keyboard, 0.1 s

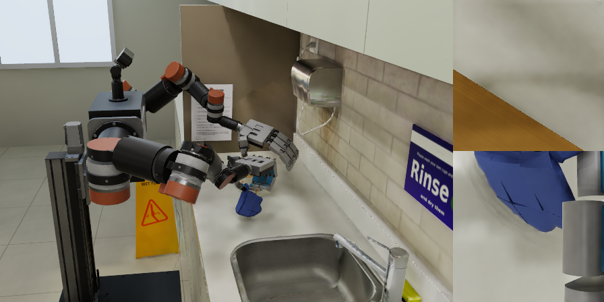R 81 724 1563, -6 100 2, -90 -5 -44, 0, tips -100 -77 127, -86 -91 120, -50 -87 90, -26 -103 88. L 153 723 1840, 13 92 37, 99 -11 -8, 144, tips -104 36 147, -158 206 126, -126 220 127, -95 235 127. Camera 840, 0 34 94, 100 0 0

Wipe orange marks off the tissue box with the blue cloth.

R> d5 r1 s8 k1 q1 l2
